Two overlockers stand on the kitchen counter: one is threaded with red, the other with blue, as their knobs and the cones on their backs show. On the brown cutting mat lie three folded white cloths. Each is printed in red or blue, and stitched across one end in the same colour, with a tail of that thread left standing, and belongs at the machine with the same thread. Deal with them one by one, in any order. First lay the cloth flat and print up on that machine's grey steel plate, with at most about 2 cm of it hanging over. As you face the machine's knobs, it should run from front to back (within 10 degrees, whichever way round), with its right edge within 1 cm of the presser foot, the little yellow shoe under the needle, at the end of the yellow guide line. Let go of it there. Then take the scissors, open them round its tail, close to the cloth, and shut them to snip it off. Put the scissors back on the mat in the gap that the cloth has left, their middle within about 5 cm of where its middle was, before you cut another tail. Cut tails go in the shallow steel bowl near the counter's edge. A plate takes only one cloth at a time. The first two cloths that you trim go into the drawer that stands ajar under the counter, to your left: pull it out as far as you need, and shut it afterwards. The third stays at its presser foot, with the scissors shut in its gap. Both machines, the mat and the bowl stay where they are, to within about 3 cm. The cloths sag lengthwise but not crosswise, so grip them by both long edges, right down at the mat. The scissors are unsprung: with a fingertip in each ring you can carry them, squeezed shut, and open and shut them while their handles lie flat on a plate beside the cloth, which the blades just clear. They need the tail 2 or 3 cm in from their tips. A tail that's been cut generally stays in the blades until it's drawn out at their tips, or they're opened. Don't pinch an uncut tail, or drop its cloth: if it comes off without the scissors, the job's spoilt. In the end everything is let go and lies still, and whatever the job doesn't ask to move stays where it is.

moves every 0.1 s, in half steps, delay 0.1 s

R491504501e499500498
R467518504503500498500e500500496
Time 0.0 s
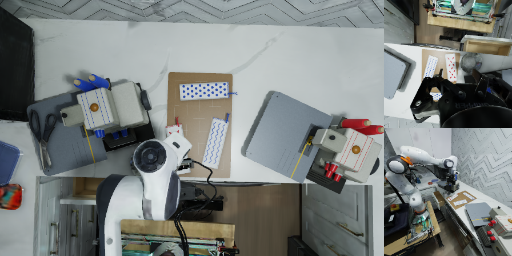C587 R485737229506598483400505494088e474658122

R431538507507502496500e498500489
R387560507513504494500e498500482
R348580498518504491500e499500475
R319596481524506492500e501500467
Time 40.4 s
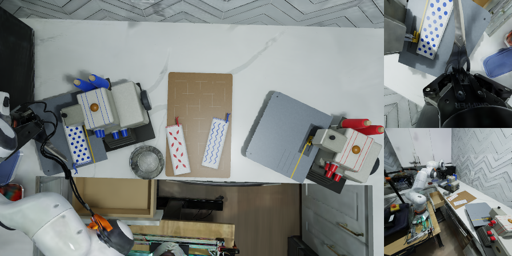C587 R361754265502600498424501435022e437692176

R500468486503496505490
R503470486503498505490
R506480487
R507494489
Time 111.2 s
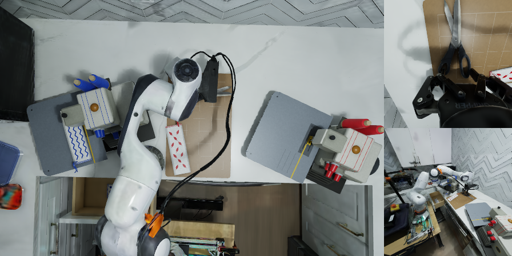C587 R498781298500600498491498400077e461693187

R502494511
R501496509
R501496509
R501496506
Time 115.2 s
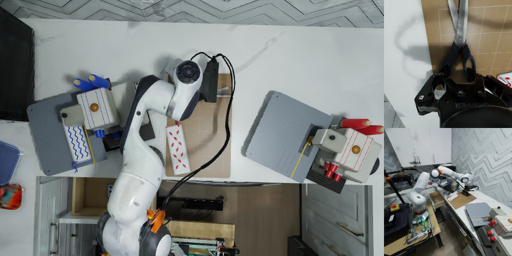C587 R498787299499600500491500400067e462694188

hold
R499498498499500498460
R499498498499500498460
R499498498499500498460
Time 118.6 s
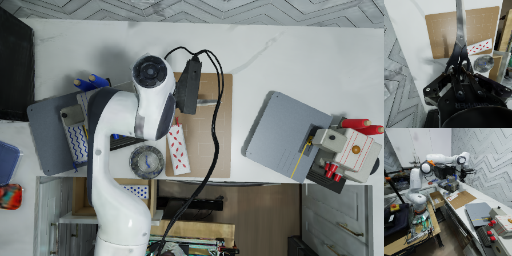C587 R478727285500600499484499401022e463674168

R354416424501532502490
R346440422501536502490
R338466421501540502490
R336482418500540504490
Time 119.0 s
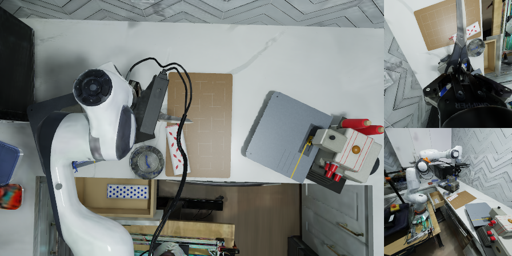C587 R455714275502600500468500405022e461669158

R333490417500540504490
R336492418501540506490
R337498427501540506490
R337502434503540505490
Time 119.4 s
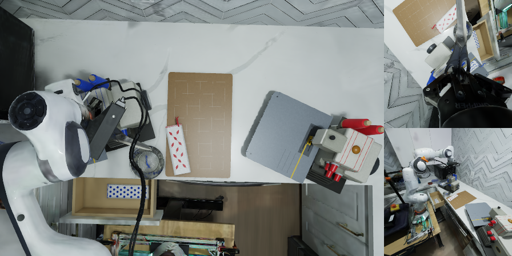C587 R428713264502600499448500414022e458666152

R337520450503536505490
R335534466505534504490
R340558489504528502490
R340576508502526503490
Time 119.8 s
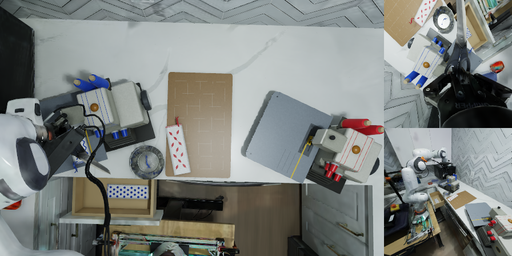C587 R403716254502600499434500425022e453666149

R345596528502520503490
R349604544503514505490
R360608559503510505490
R371606566503506505490
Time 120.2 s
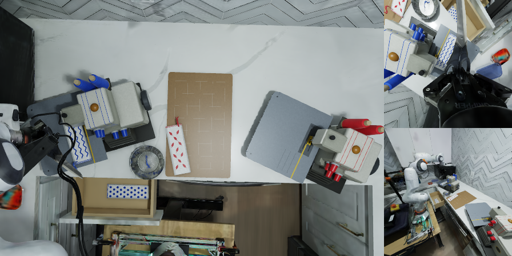C587 R381732254502600499427501432022e442673153

R393590566501504506490
R408574564501502506490
R430546555503500508490
R445524544503500508490
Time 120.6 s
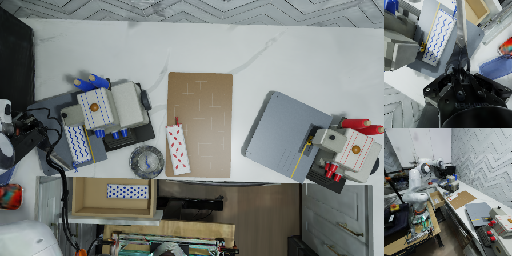C587 R366748260503600498425501433022e431683161

R462502533503500508490
R474488523503500508490
R482484516501500509490
R486484511500500507490
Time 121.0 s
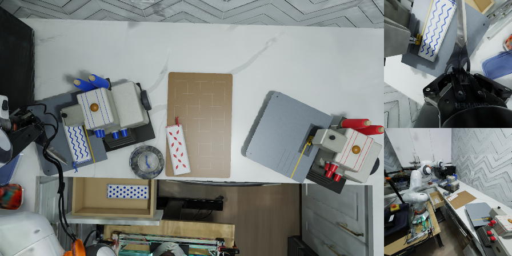C587 R362752263503600500426502433022e428689164

R486486508500500507490
R488488507498500508490
R492492505499500506490
R496496505
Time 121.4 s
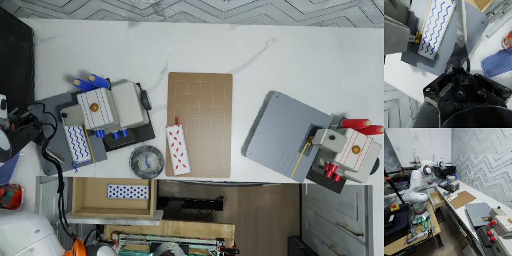C587 R361750264501600500425501434022e428689165

hold
hold
hold
hold
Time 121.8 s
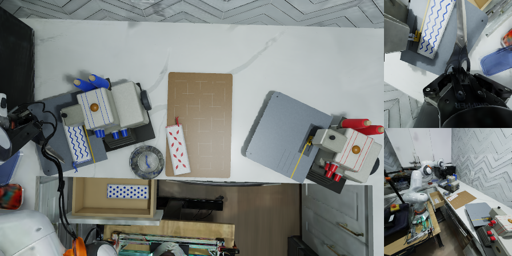C587 R360750265500600500425500434022e428690166

hold
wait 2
R506520499
R512540500
R514562500
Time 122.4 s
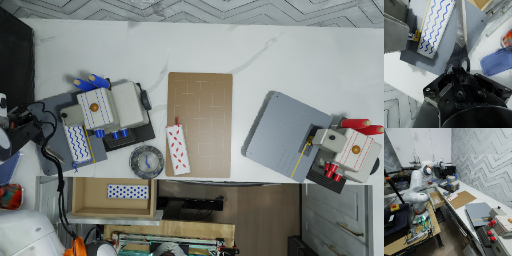C587 R361751265500600500425500434022e428690166

R513578502
R509570499
R504558495
R500540493
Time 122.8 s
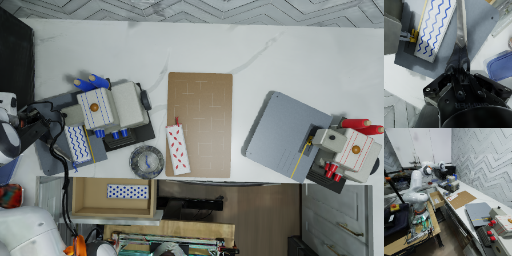C587 R363760266501600498425500434022e427690166

R497530492
R499518494
R499512494
R500506496
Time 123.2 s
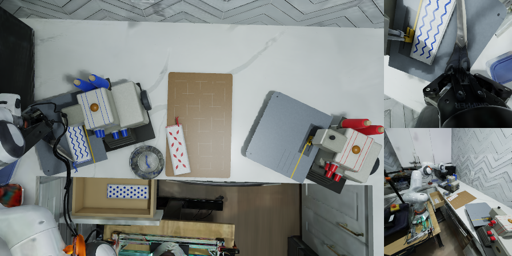C587 R363764265501600498425500434022e427691165

R500504496
R499504494
R502504492
R505504490
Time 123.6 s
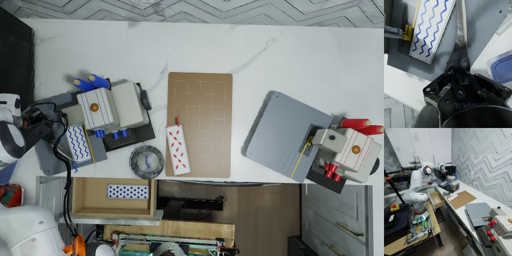C587 R362765266500600500425500433022e427690165

R509502492
R508500495
R507500500
R504500502
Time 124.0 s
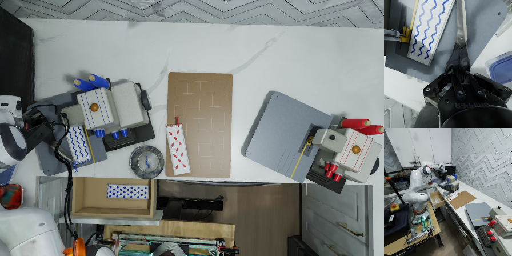C587 R362765264499600499425499433022e428689164

hold
R500500504
R500500504
hold
hold
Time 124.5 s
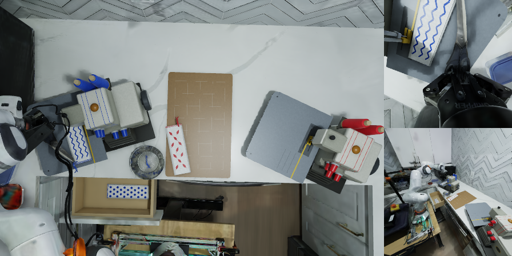C587 R363765264500600500425499433022e428688164

hold
hold
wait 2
R497500502500500500540
R497500502500500500540
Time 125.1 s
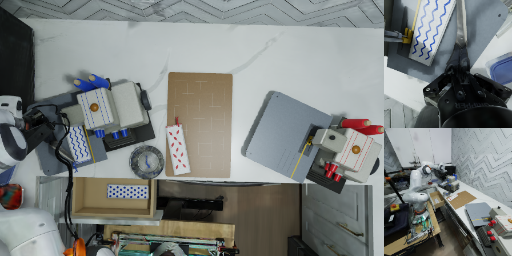C587 R363765264500600500426500433022e428688164

R497500502500500500540
R499500503500500500540
R498506501500500500532
R500510500500500500522
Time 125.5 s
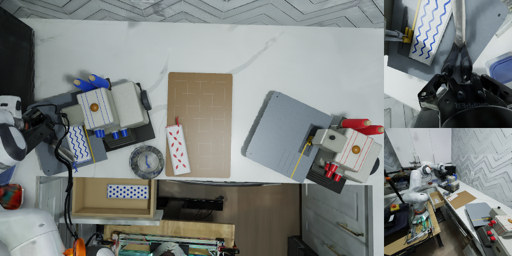C587 R362764265500600500426500433055e428688164

R500512500500500500513
R500514500
R500514500
R500514500
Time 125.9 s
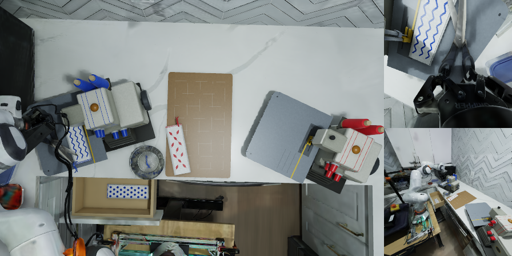C587 R362764265500600500426500433073e428688164

R500514500
R500512500
R502512499
R502508499
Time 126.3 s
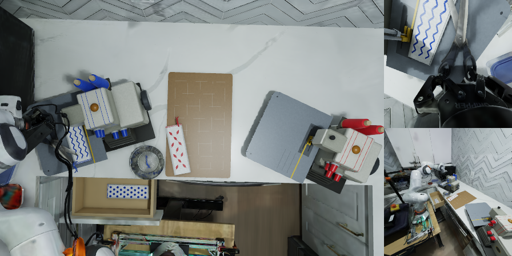C587 R362765265500600501426500433073e428689164

R502506496
R502506496
R502506496
R502506496
R502506496
R502506496
R502506496
R502506496
R502506496
R502506496
R510504489
R518504479
R525504473
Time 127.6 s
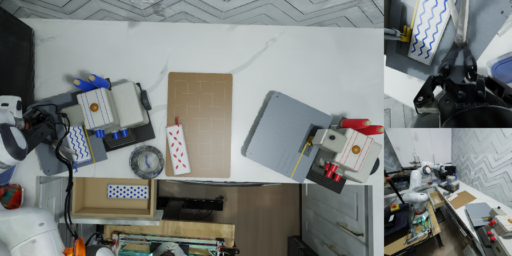C587 R362766265499600501426500433073e428688163

R533504463
R539504457
R543504452493502497500
R543502452493502497500
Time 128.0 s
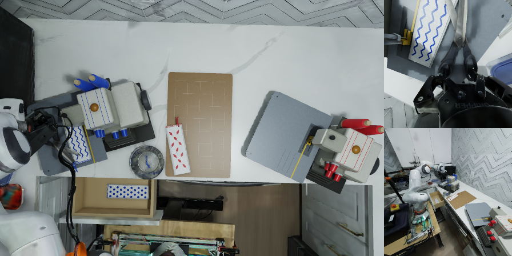C587 R364766263499600502426501433073e430685161

R541502456493502497500
R534502465
R527502471
R521502480
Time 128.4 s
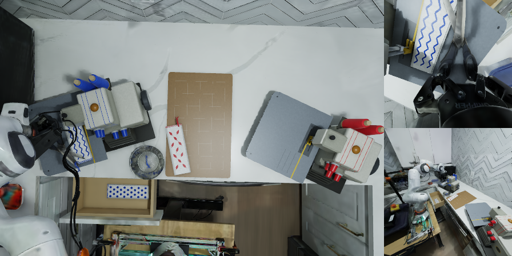C587 R367766260499600501426500433073e432681158

R518502484
R517502485
R515502486
R516502488
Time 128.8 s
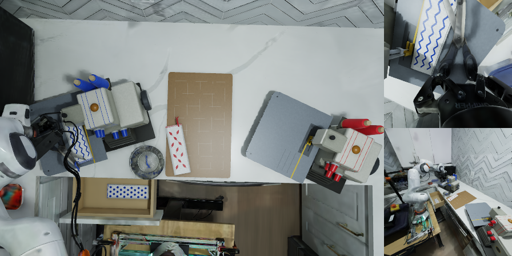C587 R368766259499600501426499433073e433680158

R514500489
R511500491
R510500494
R507500496
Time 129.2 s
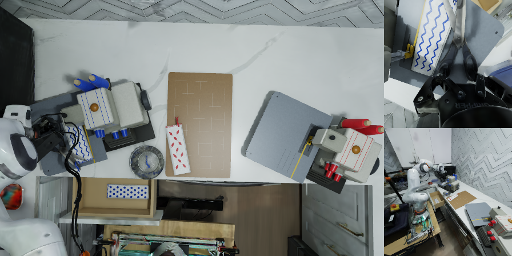C587 R369766258499600500426499433073e433679157

R505500497
R505500497
R505500497
R505500497
R505500497
R503500498
R503500498
R503500498
R503500498
R503500498
R503500498
R503498498499500498460
R503498498499500498460
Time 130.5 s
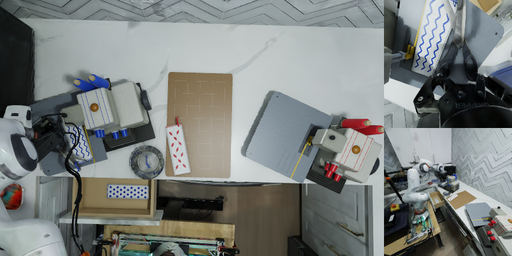C587 R369766257499600500426500433071e433679157

R503498498500502500460
R494500499500500500460
R494496501501500502460
R494496501501500502460
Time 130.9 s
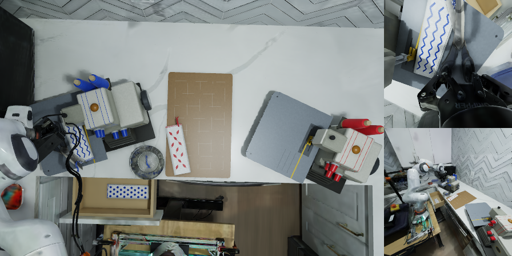C587 R371766257501600499426500433053e434679157

R494496501501500502460
R494496501
R494496501
R494496501
R494496501
R494496501
R494496501
R494496501
R495496503
R495496503
R496496505
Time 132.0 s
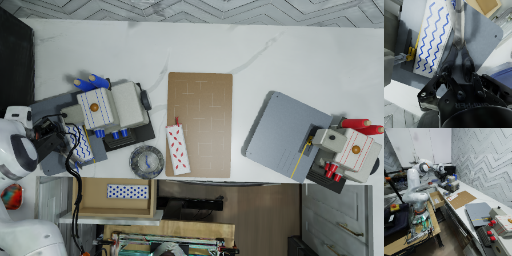C587 R370766257501600499426500433052e434679156

R496496505
R496496505
R498472504
R498450504
R514424492501506502490
R530406477500512500490
R569402448499522498490
R599406424498530497490
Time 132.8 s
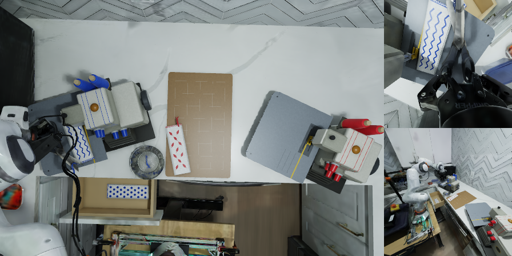C587 R370758256499600501423499436052e437676155

R630412398496536498490
R649418379494540499490
R666428376496542500490
R675436380494544501490
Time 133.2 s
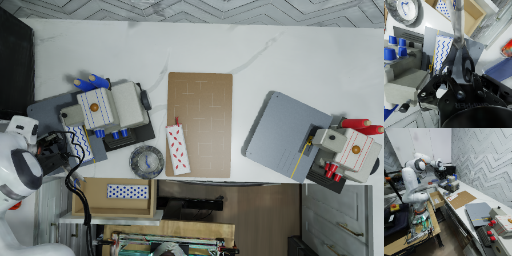C587 R385745247501600502412502452052e452666146

R686456398495544503490
R694472418495544503490
R696496449498540504490
R698512474497538502490
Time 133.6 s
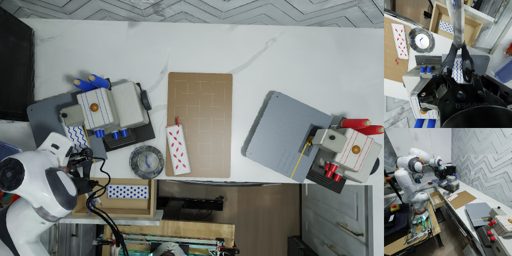C587 R411738236501600501403501474052e476660136

R693530500498534501490
R684542520498530501490
R676550537501528502490
R669554548503526501490
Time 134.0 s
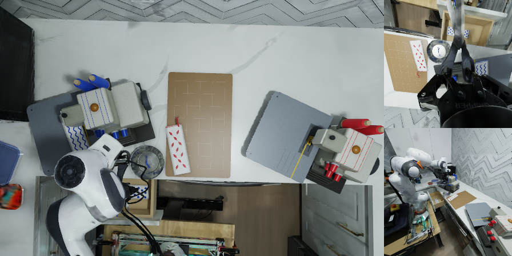C587 R440742236500600499400500492052e492660130

R669554555502524499490
R668552558502522499490
R671552563503520498490
R676552567502520496490
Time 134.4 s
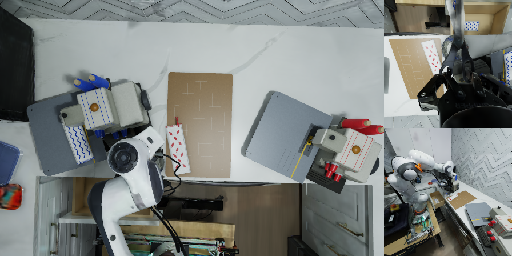C587 R464751243498600499400498508052e495661129

R676554567501520494490
R675552570500522496490
R674548576500522496490
R677544581500522493490
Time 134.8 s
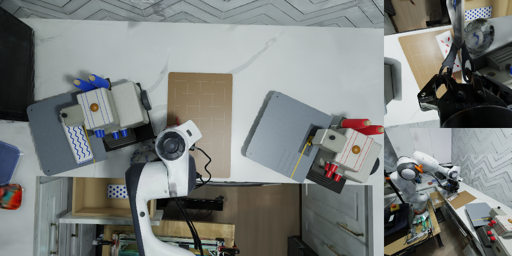C587 R489761250495600500402496521052e491661135

R678540585500520488490
R680540589498520482490
R661554581497514480490
R638574570496510482490
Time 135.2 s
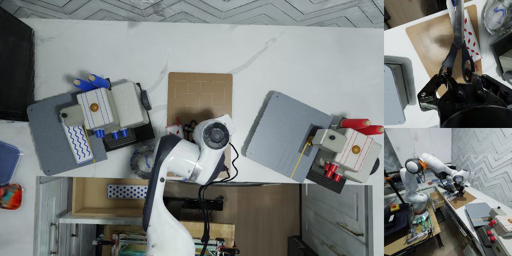C587 R512767258493600503407492535052e475664150

R593588551494504487490
R560592540495500492490
R534572533497496495490
R520550528501494497490
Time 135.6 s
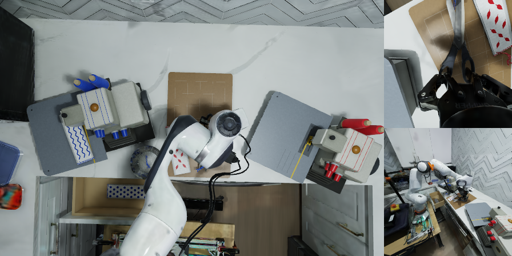C587 R525781263499600500409499541052e466673167

R516528525502494499490
R512514523504494500490
R511504521504494500490
R512500519503494501490
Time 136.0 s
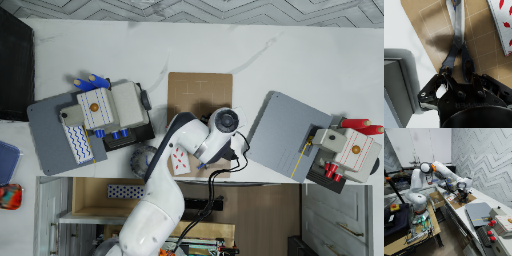C587 R526787264500600499409501541052e464676171

R511500517503494501490
R511500517503494501490
R511500517503494501490
R511500517503494501490
R511500514
